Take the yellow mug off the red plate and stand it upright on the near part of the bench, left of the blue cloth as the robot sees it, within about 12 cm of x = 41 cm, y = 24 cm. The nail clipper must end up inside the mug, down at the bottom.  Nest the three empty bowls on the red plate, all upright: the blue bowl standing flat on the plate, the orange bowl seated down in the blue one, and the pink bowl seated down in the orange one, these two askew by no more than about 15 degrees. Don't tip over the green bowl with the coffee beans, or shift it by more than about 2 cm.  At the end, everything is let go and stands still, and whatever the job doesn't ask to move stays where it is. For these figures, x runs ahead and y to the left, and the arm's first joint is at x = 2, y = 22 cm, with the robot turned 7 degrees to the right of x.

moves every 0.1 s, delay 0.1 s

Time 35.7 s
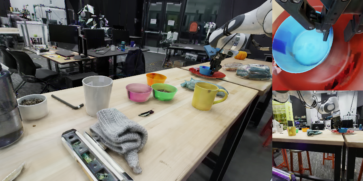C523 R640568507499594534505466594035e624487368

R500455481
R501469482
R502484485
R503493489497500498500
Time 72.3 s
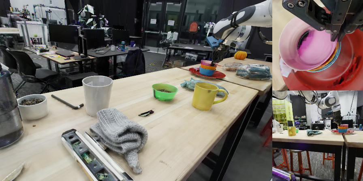C523 R639556508497594535506465593011e631485366

R501476493500501500519
R503460488500501500511
R504450483
R504460486
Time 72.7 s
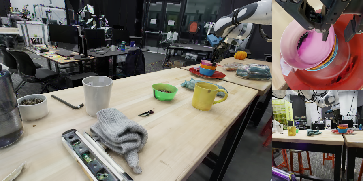C523 R639551506497594535506465594035e630483364

R504474491
R503489497
R503499500
R503501501
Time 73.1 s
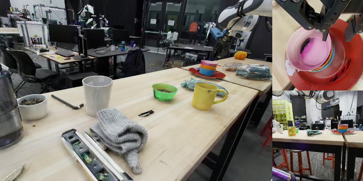C523 R639543502496594535506465594036e630480360

R503500502
R503498503
R502498503
R502498503
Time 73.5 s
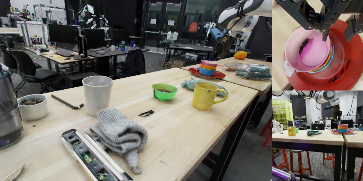C523 R639543502497594535506465594036e630480360

R501498503
R501498503
R501499503
R501500502
R501501502
hold
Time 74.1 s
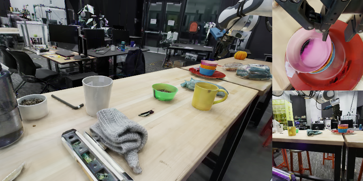C523 R639542503497594535506465594036e630480361

hold
hold
hold
hold
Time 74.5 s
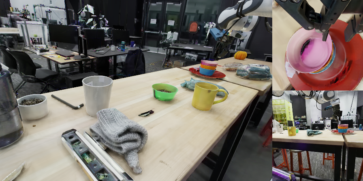C523 R639543503498594535506465594036e630481361

R487501496500498502500e498497496
R450505485498493505500e492492490
R397511465494485511500e483485479
R405510465495486510500e485485479
R368512438492480514500e480477465
R408507446494485511500e488480469
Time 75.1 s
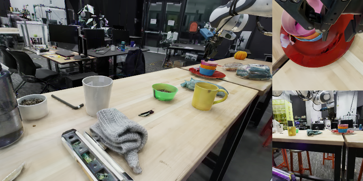C523 R616546499488595530499470595036e626479359

R371510412490478515500e484474455
R409506427493483511500e491478462
R372511387489476514500e488474448
R410508410492481510500e494479457
